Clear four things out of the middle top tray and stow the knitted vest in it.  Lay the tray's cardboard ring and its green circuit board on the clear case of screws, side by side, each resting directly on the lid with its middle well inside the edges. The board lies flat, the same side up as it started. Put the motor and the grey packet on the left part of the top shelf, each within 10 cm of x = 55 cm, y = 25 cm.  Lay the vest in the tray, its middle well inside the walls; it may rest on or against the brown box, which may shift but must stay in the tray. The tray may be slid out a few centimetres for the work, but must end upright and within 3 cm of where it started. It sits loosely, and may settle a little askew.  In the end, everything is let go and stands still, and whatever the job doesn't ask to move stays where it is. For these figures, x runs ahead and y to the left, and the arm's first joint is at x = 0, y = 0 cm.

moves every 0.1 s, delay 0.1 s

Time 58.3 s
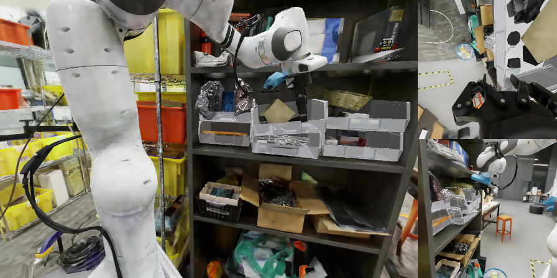C516 R586526413535593513539473588069e460459344

R513502497
R512501497
R512502496
R511502496501500501500
R511503496
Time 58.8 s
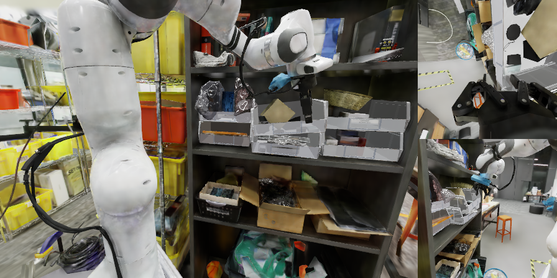C516 R590527413535593513540473588069e464460346

R509502496
R507501496
R504500496
R503499496
R502499496
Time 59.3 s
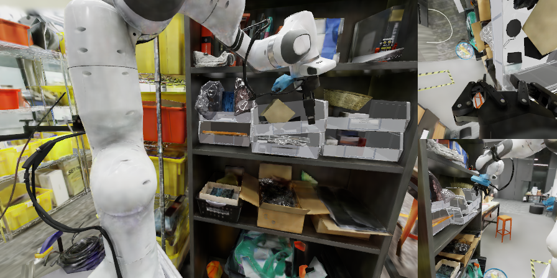C516 R592528413534593512541473587069e465460347

R501499496
R501499496
R500500497
hold
hold
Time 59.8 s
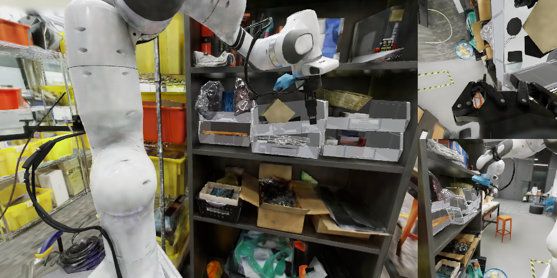C516 R593527412534593514540473587069e466460346

hold
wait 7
R500503499496501502500
R502506498492502503500
R504511496487503505500
R507515496484504506500
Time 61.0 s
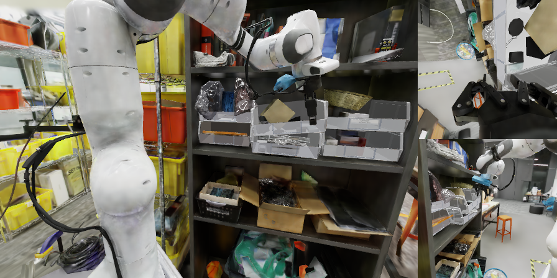C516 R592529411532594510540477589069e467461347

R510522498487506505500
R511527498490507504500
R511527497493508503500
R509524496494508502500
R507519497496509501500
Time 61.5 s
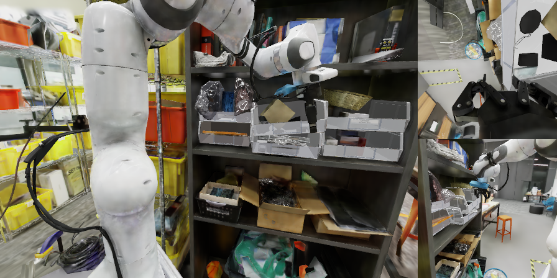C516 R594538410527596499545488589069e472462351

R506516498497509500500
R505509499498507499500
R504505499498505499500
R506503501498506498500
R507503504499506498500
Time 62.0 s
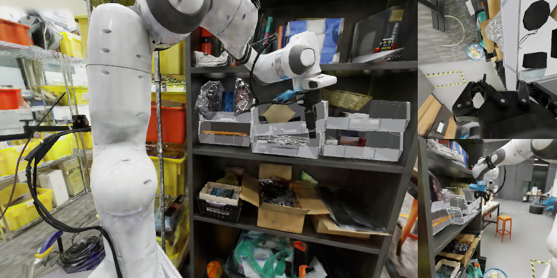C516 R594541410526597497550489586070e475463352

R506504507499506498500
R504504509500505498500
R502503510500504498500
R500502509499503498500
R500502508499503499500
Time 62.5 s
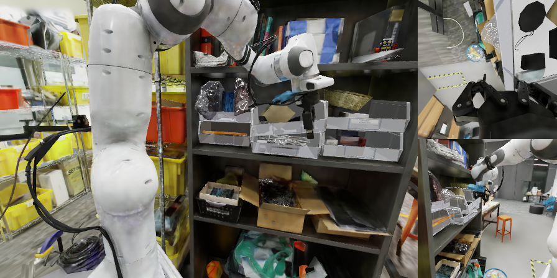C516 R594542412526597497553488584070e475463353

R499502507
R497502508
R497502508
R497502507
R498502505
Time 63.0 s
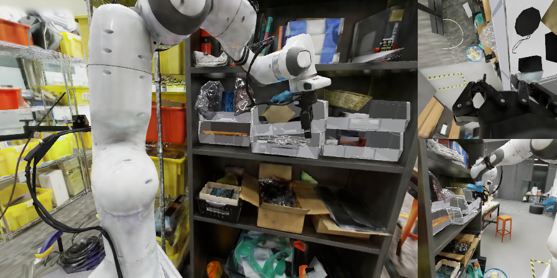C516 R593542414526597498553488584070e475463353

R499502503
R500502502
R500502502
R500502501
R500503501
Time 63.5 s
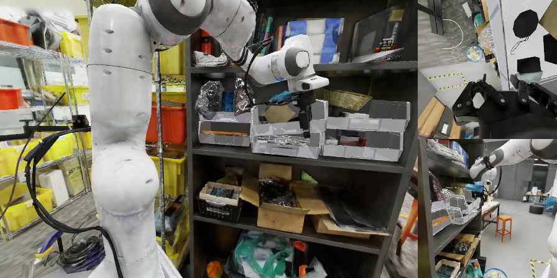C516 R592542415526596497554488583070e475463353

R501503500
R501503500
R501502500
R501502500
R501502500
R501502500
R501502500
R500496495500497501500
R499490491501495500500
R495476494505494497500
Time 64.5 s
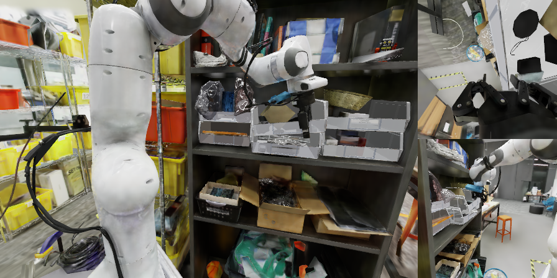C516 R592543415527596496554489583070e474463353

R491462497510495494500
R487448501515495491500
R481440501518495489500
R477448499520500491460
R476458497520504494460
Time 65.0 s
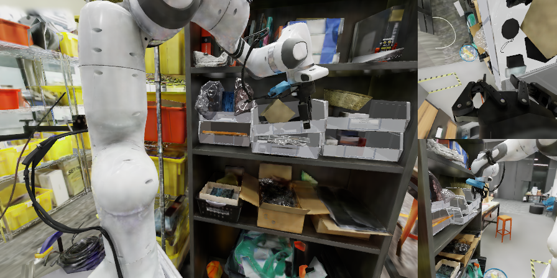C516 R591529418534594510551473582067e468461349

R478473495522512499460
R482483495524518503460
R484489496526523506460
R485490497526525508461
R485490497527526508470
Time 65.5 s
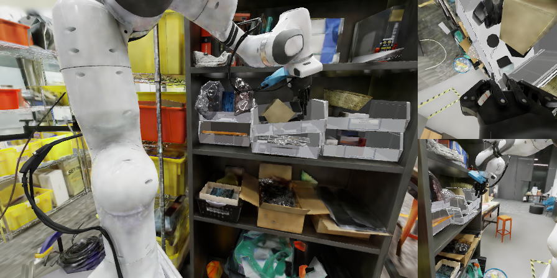C516 R586525420532591527568458560020e461459344

R485489497527527508480
R484488497527528508489
R484488496527528508500
R483488496527528509500
R483488496526528509500
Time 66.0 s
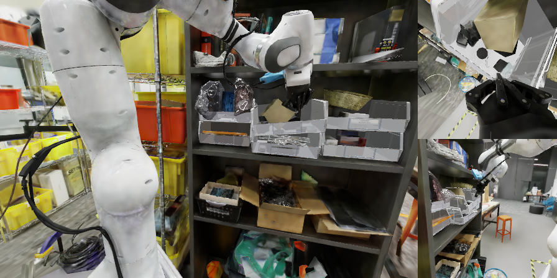C516 R583524423532584544588456519000e457459342

R483489496526528509500
R483489497526529508500
R483490497526528508500
R484491497526528508500
R485492497523524507500
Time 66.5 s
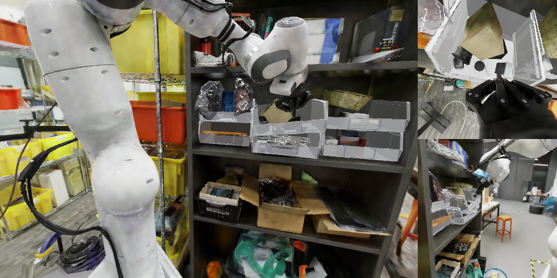C516 R580524426537575555593468481000e453458340

R486493497520520506500
R486500506515511505500
R487506514512504503500
R491512520510499501500
R496517522509497500500
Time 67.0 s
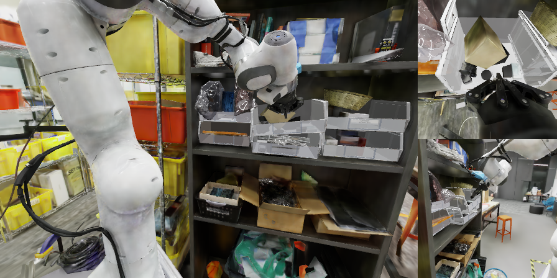C516 R574527434538566565591485462000e452458340

R503519519507496499500
R509516517505495498500
R514509514504496496500
R514504513504496496500
R513497512503497497500
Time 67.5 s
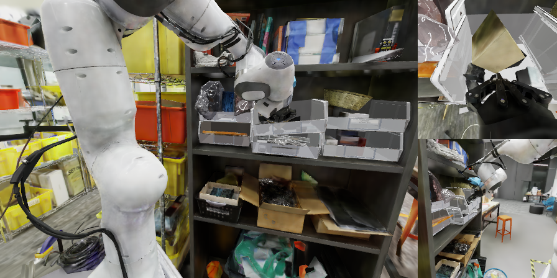C516 R573537443532564570594488468000e458459344

R512493511503499497500
R511489510503500497500
R511488510503500497500
R511489510502501497500
R511489511502501498500
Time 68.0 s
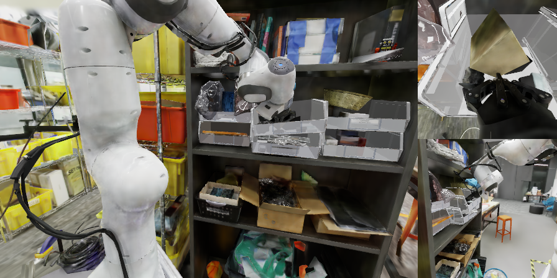C516 R575538448531563571595488470000e462460348

R510489507502501498500
R509489503502502498500
R507489500502502498500
R506489498502502498500
R506489497502502498500
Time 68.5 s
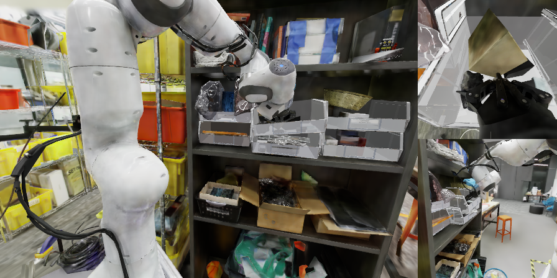C516 R576538451530563572595487471000e464460350

R506489497502502498500
R505490497502502498500
R504492497
R502495496
R501497496
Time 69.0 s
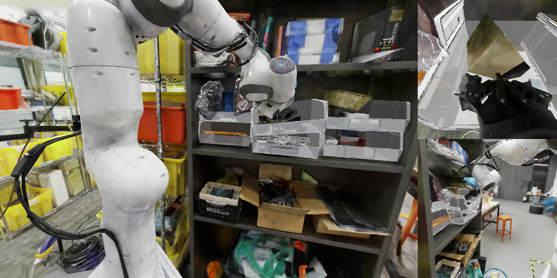C516 R578535451532561572594487469000e464460350

R499499496
R498500497
R497501498
R496501498
R496501498
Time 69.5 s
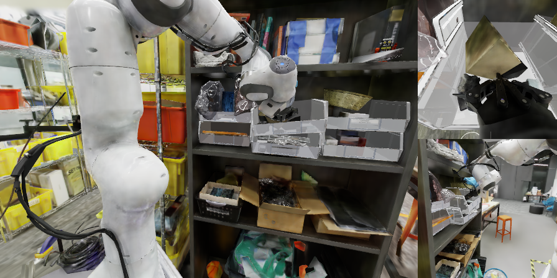C516 R579535451533561572594486469000e464460350

R497501498
R497501497
R498501498
R498501498
hold
hold
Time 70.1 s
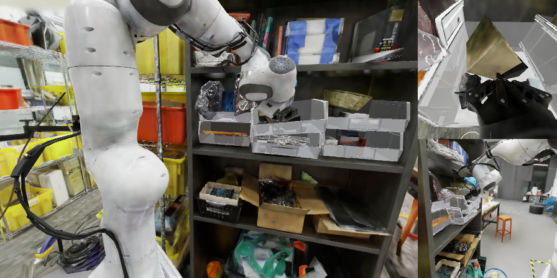C516 R578535450533561572594486469000e464460349

hold
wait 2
R501499493499502499500
R501497485498503498500
R506495479497506497500
R511493476496507496500
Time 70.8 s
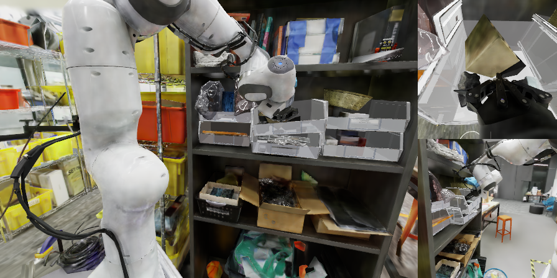C516 R579534447536561570593484466000e463460348

R520492475495510496500
R526491476494511497500
R521494483496509499500
R522495485496509499500
R522496487497508499500
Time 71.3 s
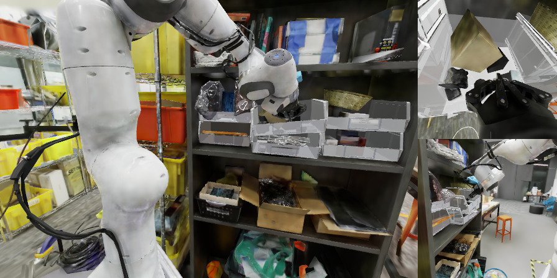C516 R586531439547563562588476458000e462460347

R522497488497508499500
R519500491497507499500
R518501493497507500500
R517503495498506500500
R516503496498505500500
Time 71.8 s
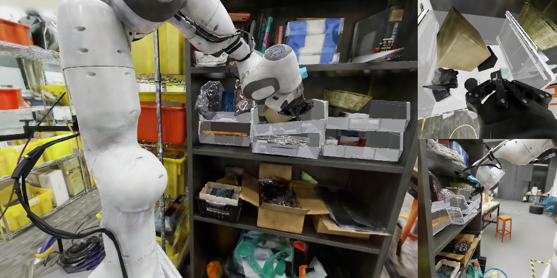C516 R591528435553563556583472453000e462460347

R515503496498505500500
R515502496498505500500
R515502497498505500500
R514503498499504501500
R512504500499504501500
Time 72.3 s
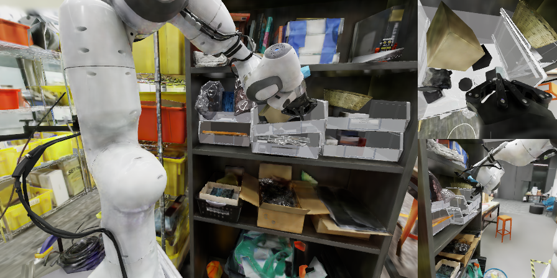C516 R594528432556564553581470450000e463460347

R510504501500503501500
R509504503
R508504503
R507504503
R507504503
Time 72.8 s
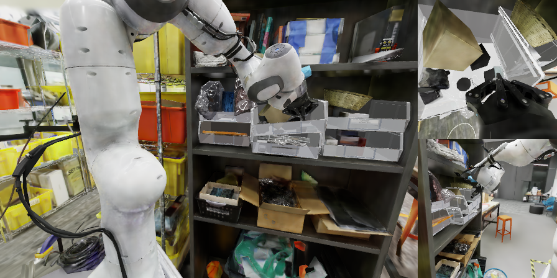C516 R595528432557564552581470449000e463460348

R507503504
R507502504
R505500503
R503499502
hold
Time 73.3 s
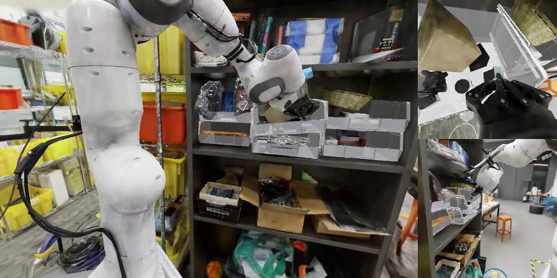C516 R597529433557564551580470448000e465460349

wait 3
R498500499
R498500499
R498500499
R498500499
R498500499
R498500499
R508503504500503498500
R517506510501506496500
R523510516501507494500
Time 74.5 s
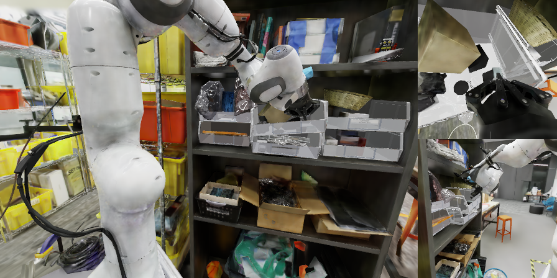C516 R598528433559563550578469446000e466461350

R527514522502507494500
R527514526501505495500
R525511528501503496500
R522508527501502497500
R520505523
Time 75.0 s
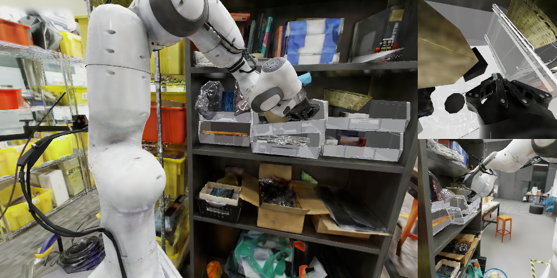C516 R604533440565559548574465442000e473464356

R516503517
R514504513
R512505511
R511506510499501499500
R510508508
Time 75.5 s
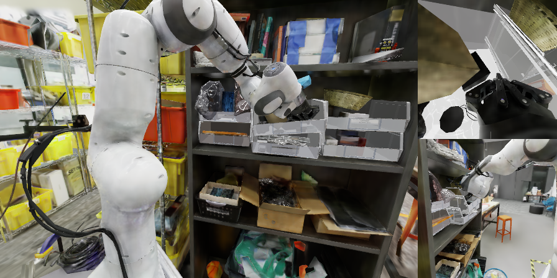C516 R607534445566559548573465442000e476466360

R509509506
R508510504
R507508503
R506506503
R506504502
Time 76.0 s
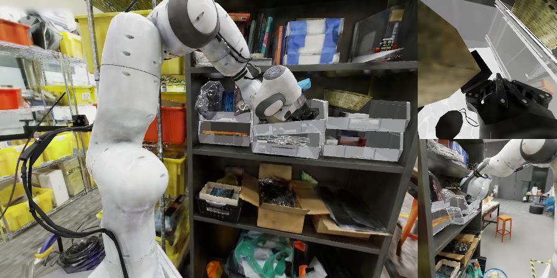C516 R608537446566559547573465442000e478467362

R505503502
R505503501
R505503501
R505503501
R505502501
R504502501
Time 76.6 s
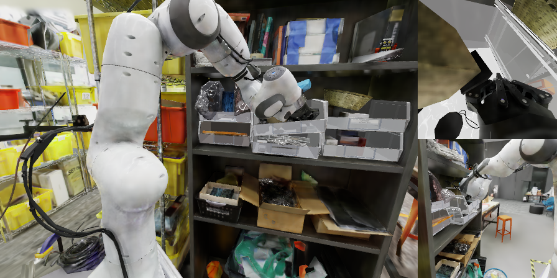C516 R609537446566559547573465441000e478468362

R503501501
hold
hold
hold
hold
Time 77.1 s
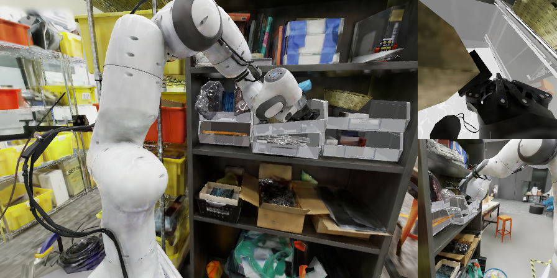C516 R610538446567558546572464441000e478468364

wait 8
R498500497500504503500
R498500495501509505500
R497501493502511506500
R497504492503512507500
R495507489502509506500
R494509487500506506500
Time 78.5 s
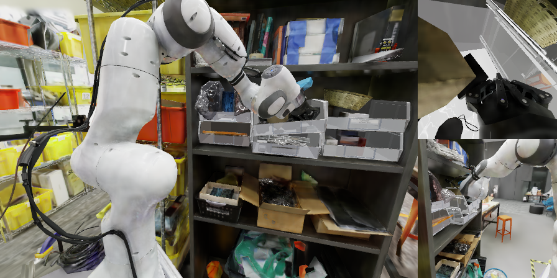C516 R610535444570559541567468433000e475468367

R494509490500503505500
R494508490499502504500
R493509489499501504500
R492509487499501504500
R491509485499501505500
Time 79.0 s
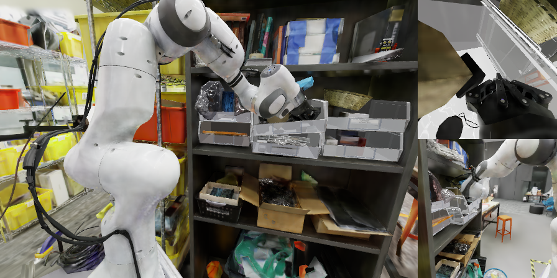C516 R610535443570560539565468431000e473468367

R490509483499501505500
R490509482500501505500
R490510483500501505500
R491510485500501505500
R492510487499501505500
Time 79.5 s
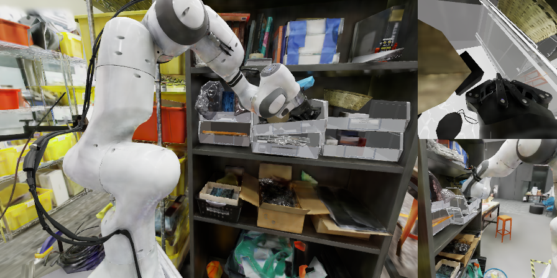C516 R609535440570560538565468431000e472467366

R493510489499501505500
R493510490499501504500
R493510491499500504500
R493510491499500504500
R494510492499500504500
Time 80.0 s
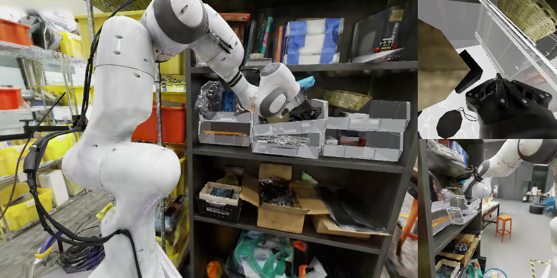C516 R609535439570560538565469430000e472466365

R495510493499500504500
R495510495499500503500
R496510495499500503500
R496510496
R497509496
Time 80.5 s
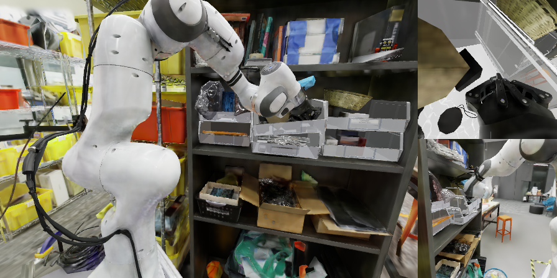C516 R608535438569561538565470430000e472466364

R497509497
R497509497
R497509497
R497509497
R498509497
R498509497
R498509498
R498509498
R498509498
R496503500501498501500
R494497503502496499500
R489491499502493499500
R485485496501491499500
R480480491499490499500
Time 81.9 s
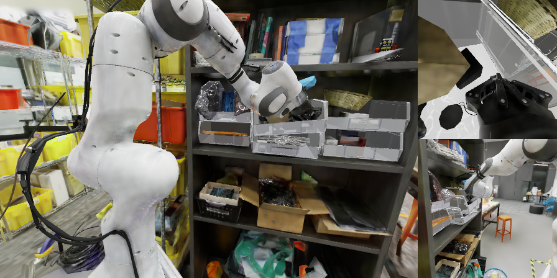C516 R606535437567562542568472433000e471464359

R478475488498489499500
R477472486497488500540
R479471487496488500540
R482473489496489499540
R487476492496491498538
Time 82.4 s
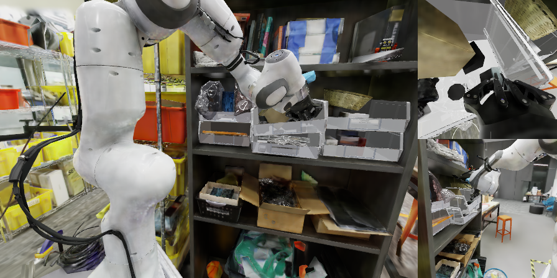C516 R599531431559567546577471444020e467461349

R488476491495491499530
R488475489493490500521
R492477492495492499512
R497479497497495498500
R500483502499497497500
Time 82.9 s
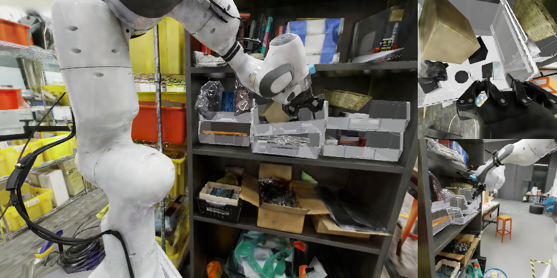C516 R594527425553572546583469453050e463459342

R503487506500498497500
R505488507501499497500
R506488507501499496500
R506488506501499496500
R507489505501499497500
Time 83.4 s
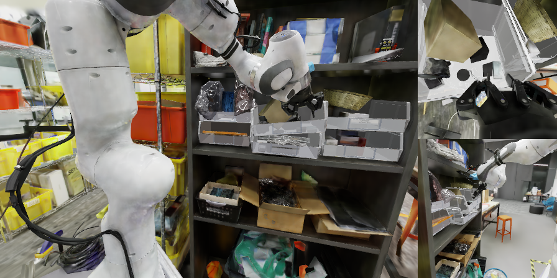C516 R593525426552572546584468455050e462459341

R506492503
R505495502
R504499502
R503501502
R502502502
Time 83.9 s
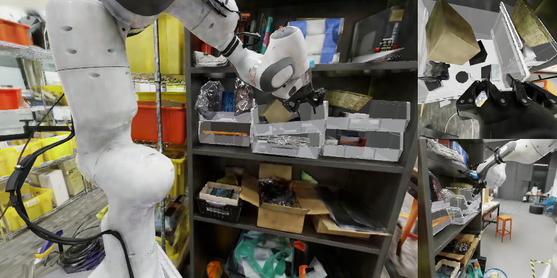C516 R594523426553570547583467455050e462459341

R502503501
R502502501
R502502501
hold
hold
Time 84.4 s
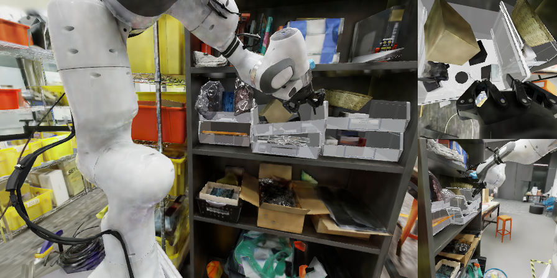C516 R595524427553570547583467455050e462459341

hold
hold
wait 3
R503505503503504499460
R506510506505508497460
R508515510506511497460
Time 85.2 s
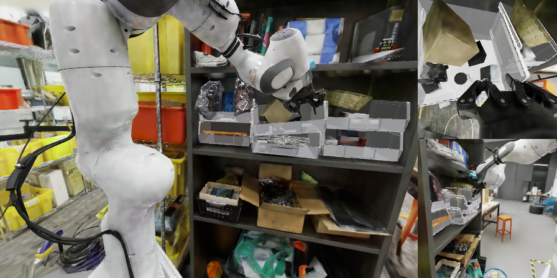C516 R596523427556568547581466453038e463459343

R508520512507512497461
R510520513506511498471
R512518513505510498480
R513515514505508498490
R514511515505508498500
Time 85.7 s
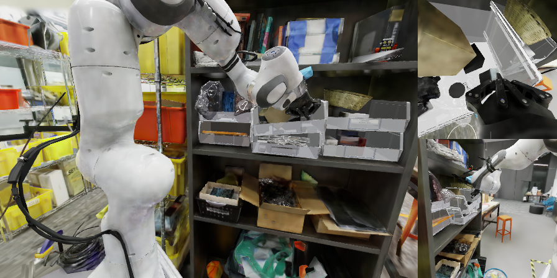C516 R600530432564563544574466441000e467461350

R515508516504507498500
R516507517504506499500
R515505518503504499500
R514504517502503500500
R512503518
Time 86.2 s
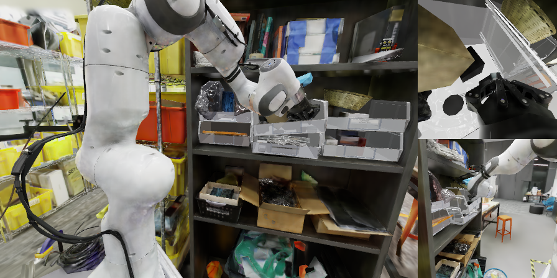C516 R605533437568560542569467436000e471464357

R511503518
R510503517500502500500
R509504516
R507503513
R506505509498502502500
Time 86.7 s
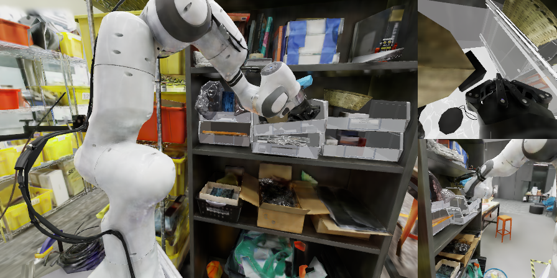C516 R608534442569560542569466436000e474466362

R505506505497502502500
R503505503497502503500
R502507502497502503500e495504514
R501508502496502504500e494504515
R500507502497502504500
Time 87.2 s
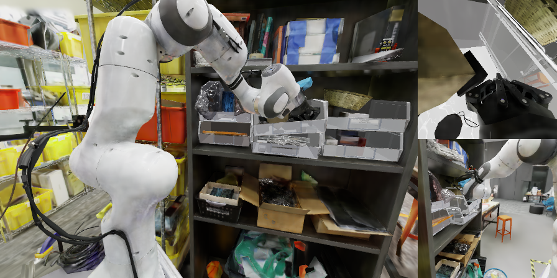C516 R610536443569561538567465435000e474467366

R500504503497501503500
R500503501498501502500
hold
hold
hold
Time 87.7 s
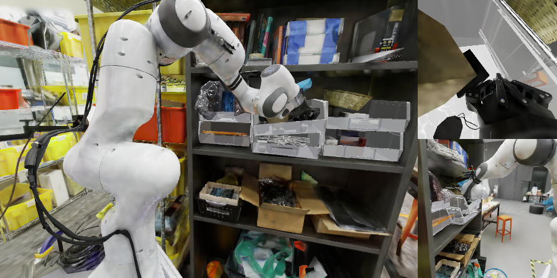C516 R610537443569562537567464436000e473468368

hold
hold
hold
hold
hold
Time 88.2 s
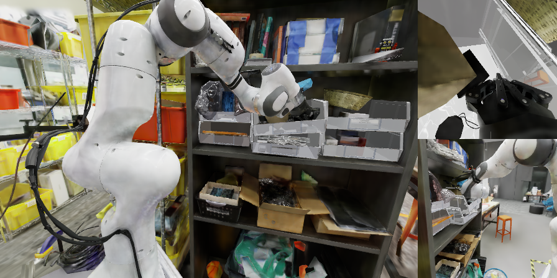C516 R610537443568564536567465435000e473468368

hold
R499500499
R498500497
R497501495
R496501493
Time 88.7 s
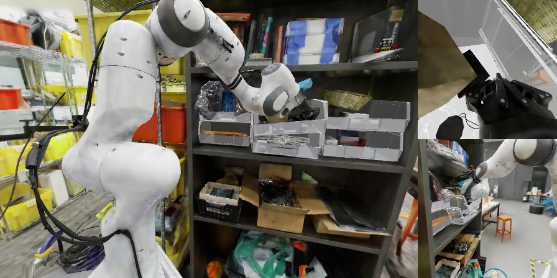C516 R610537443568564536567465435000e473468368

R495501492
R494501490
R494501490
R494502491
R494502491
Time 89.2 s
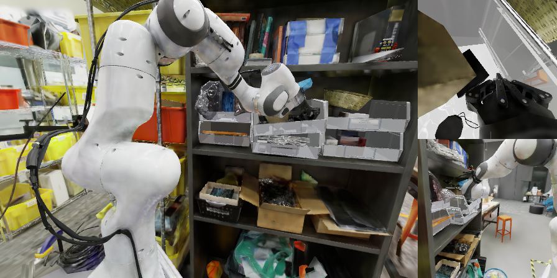C516 R610537443568564536567464435000e473468368

R494502491
R494501491
R494501491
R494502492
R495502493
R496502496
R497502498
